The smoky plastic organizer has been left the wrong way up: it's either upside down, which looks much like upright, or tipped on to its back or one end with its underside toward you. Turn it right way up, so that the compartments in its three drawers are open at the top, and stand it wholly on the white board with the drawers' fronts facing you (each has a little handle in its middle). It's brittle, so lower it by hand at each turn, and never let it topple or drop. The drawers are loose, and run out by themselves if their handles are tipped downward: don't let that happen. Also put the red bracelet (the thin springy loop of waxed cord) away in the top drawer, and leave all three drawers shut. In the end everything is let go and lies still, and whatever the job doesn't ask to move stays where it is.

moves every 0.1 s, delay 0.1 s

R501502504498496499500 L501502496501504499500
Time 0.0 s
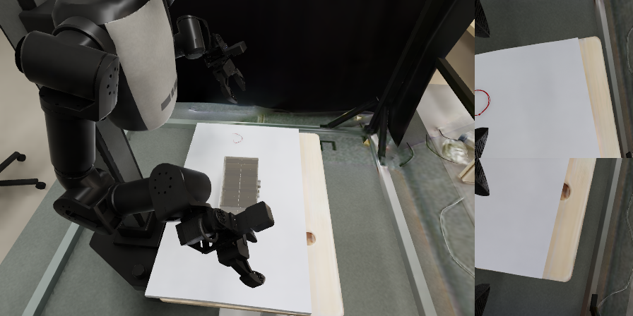C548 R517679320553584506515498401092e413635345 L507679493551584480466498406093e398625489

R501504507497493499500 L503504491502507498500
R500507511497491499500 L503507488502509498500
R500507512496489498500e484494488 L503507487503510498500e495491520
R499508512495489499500e483492483 L502508488503510498500e496489525
R498505507496492500500 L500506492503508499500
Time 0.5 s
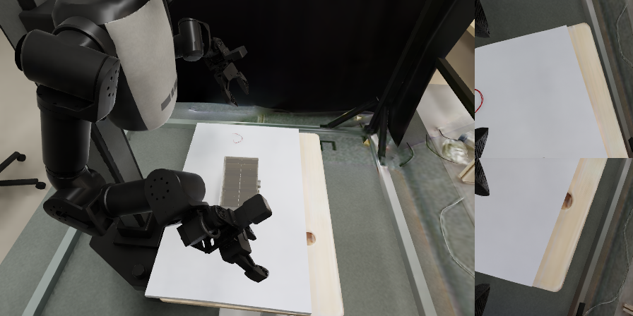C548 R518681323555583508529491405092e409634344 L509680488551582476453503412093e397623493

R500505510497492499500 L501506491502508499500
R501506511496490498500 L503506488503510497500
R499508513496489499500e489492484 L503508488503510497500
R499507508497493500500e492492482 L500507491502507499500e502493519
R499506507496492499500 L501506492502507499500e504492522
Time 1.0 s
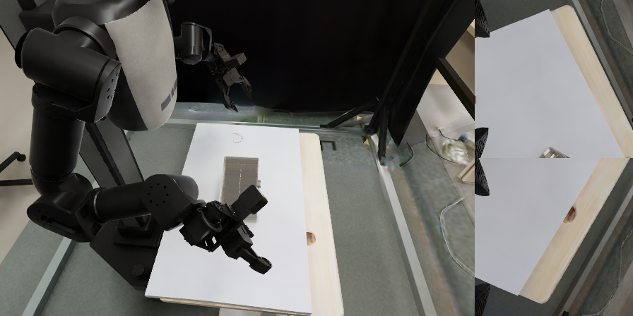C548 R519683328555582511543483412092e404631338 L510683483551581471441509420093e396620499

R501506511496490498500 L502506490503510498500
R499509512496489499500 L503507487503511498500
R499506509497492500500 L501506491502508499500
R499506508497493500500 L503506491502508498500
R500506510496490498500 L504506489503509497500
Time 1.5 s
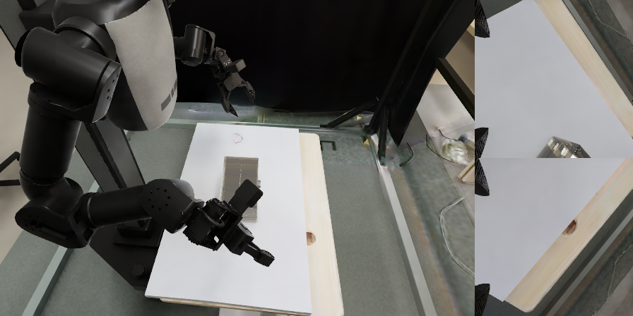C548 R520685333556582514556476421092e401628334 L512685478549581467430514430093e399617507

R499508510495489498500e496493486 L503507488503510497500
R498507507496493500500e499494488 L502505491502507498500
R499506509497492500500 L503506492503507499500
R501506511496490499500 L504506488503510498500
R501508510495490498500 L504506486503511497500
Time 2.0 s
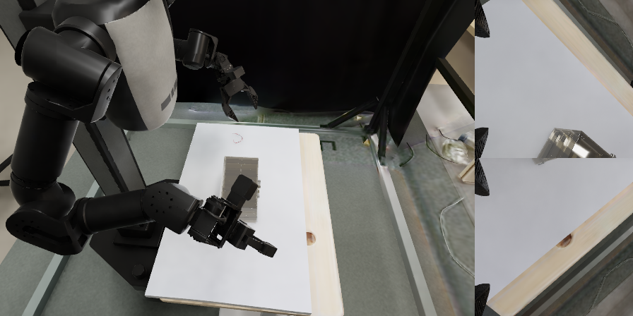C548 R521688337556581518567469433092e401626329 L513688472547580463421520442093e402617512

R500506507496493499500 L502506492502507498500
R498507507496492500500 L503505491502508498500
R500506509495490499500 L504506489503510497500
R501507510495489498500 L504507487503511497500
R501505507497492499500 L502506491502507499500
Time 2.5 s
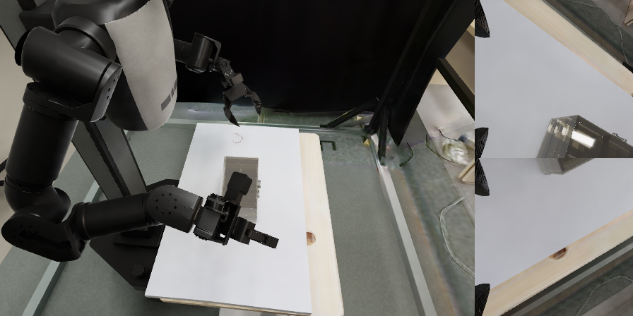C548 R521690342555581521576462448092e401624324 L515691466545580459414527457093e407617516

R501506506496493499500 L503505492502507498500
R502505509495490498500 L504505489503509497500
R501507511495489498500 L504507488504510497500
R501505506496493499500 L503505490502508498500
R501505507496492499500 L503505491502508498500
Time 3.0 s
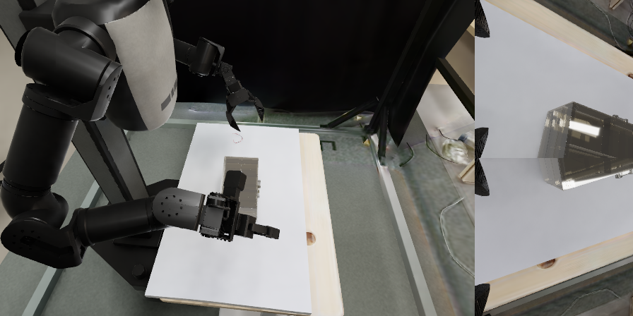C548 R522693347554581523582456464092e404622319 L517693461542580456409532473093e413617519

R502505510496490498500 L504506490503509498500
R502507510495489498500 L504507487503511498500
R501505507496492499500 L502505491502508498500
R501505506496493499500 L503505492502507498500
R502505508495491498500 L503506489503509497500
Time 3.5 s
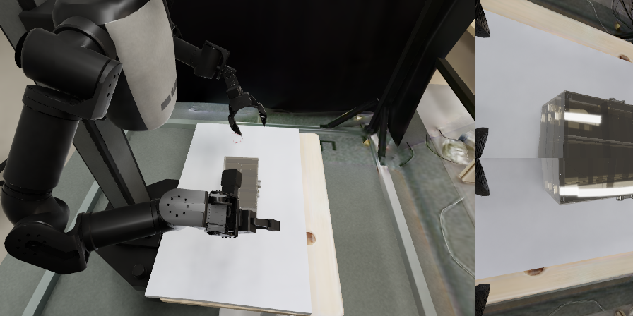C548 R522695351552581526585452480092e407621316 L518696456538580453408536487093e419618521

R501506510495489498500 L504507488503511497500
R501505507497492499500 L502505491502508498500
R502505507496492499500 L504505492503507498500
R502505509495490498500 L504506489503509498500
R502506510495489498500 L504507487503511497500
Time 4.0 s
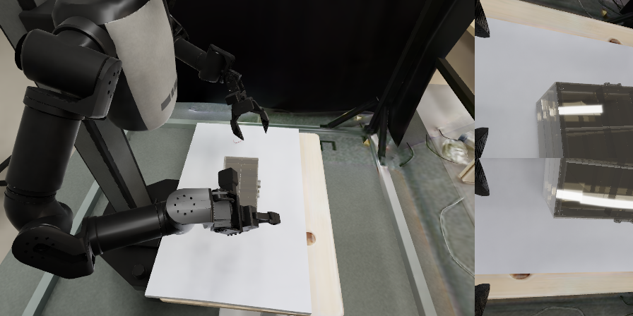C548 R523698356550582529586448500092e411620314 L520699450534580451409541504093e426619522

R501505506496493499500 L503505492502508498500
R502505507496493498500 L502505492502507498500
R501506510496490498500 L504506490503509498500
R501507510495489498500 L504507487503511498500
R503504505496493499500 L504505492502507498500
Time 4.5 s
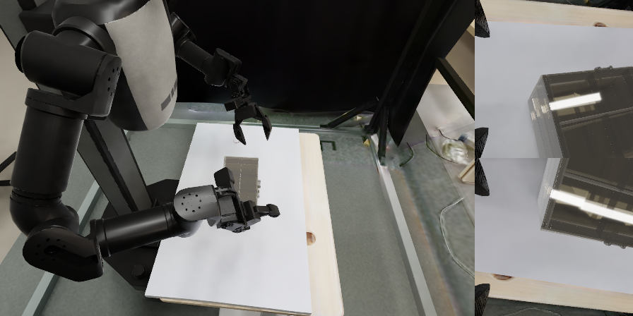C548 R523701360548582530583446516092e415620312 L522701445530581450412544519093e433620522

R502504507497492499500 L503505493502507498500
R502505508495490498500 L503506490503509497500
R502506508495490498500 L505507489503510497500
R501504508497492499500 L503505491502508498500
R502504505496493499500 L503504492502507498500
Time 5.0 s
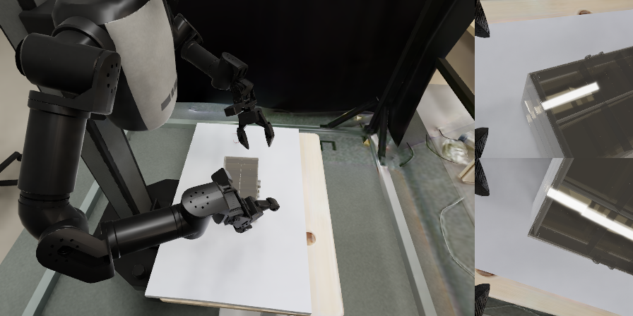C548 R524703364545583532578446532092e420620311 L524704440526582449418547534093e439622520

R502505506496492498500 L502505490502507498500
R501505507496492498500 L503505490502507498500
R501505506496493499500 L503505491502507498500
R501503506497494499500 L503504493502506499500
R502503505497495499500 L502503493502505499500
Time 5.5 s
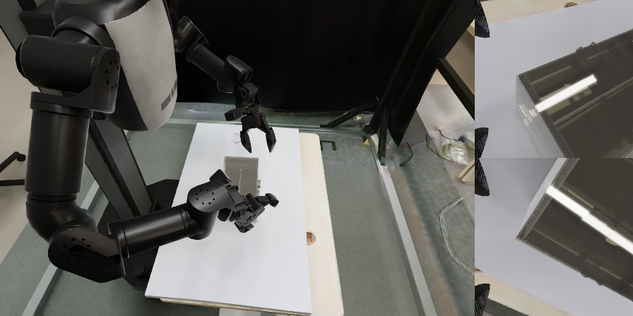C548 R525705368543584533571446545092e424620311 L525706436523583449425548545093e445623518

R501503505498495499500 L502503493501505499500
R501503505498495499500 L501503494501505499500
R501503504498496499500 L502503496502504499500
R501502504498496499500 L501502495501504499500
R501502505499496499500 L501502495501503499500
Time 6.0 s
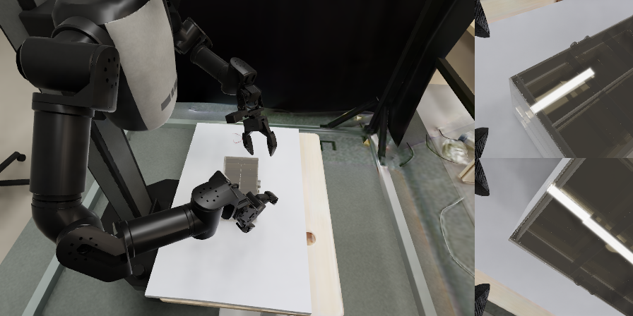C548 R525706370542585533566447553092e427620311 L526707433520584449430548552093e449624516

R501502505499497500500 L502503496501503499500
R501502504498497500500 L501502495501503499500
R501502504498496499500 L501502496501503499500
R501502503 L500502496
R501501503499498500500 L501502497500503500500
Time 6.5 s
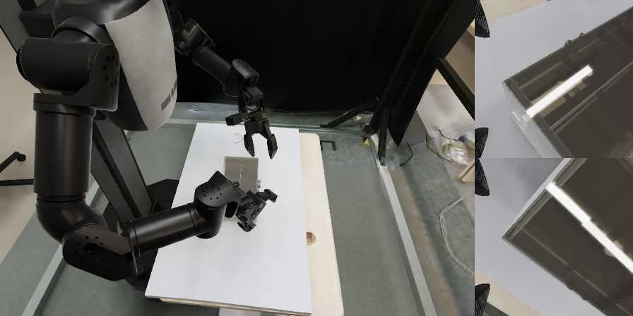C548 R525707371540585533563448558092e429621311 L526708431519584450433549556093e451624515

R501501504499497499500 L501502497501503499500
R501502504499497499500 L502502497501503499500
R500503504499497500500 L500502495501503499500
R501502504498496500500 L502502496501503499500
R501501503498497499500 L501502496500503500500
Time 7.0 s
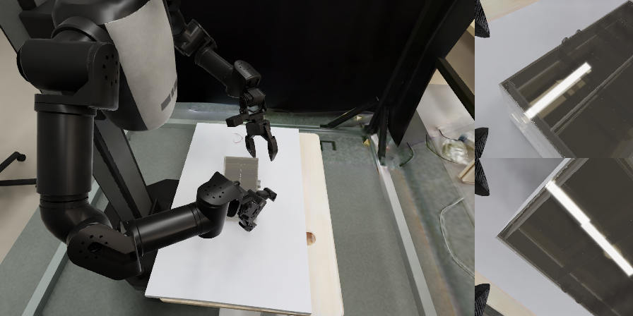C548 R525708373539586533559449562092e430621312 L527709430518585450437549560093e453625514

R501501502 L501501498
R500501502
R500500502
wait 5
R497502502 L497502499
R495504504 L495504498
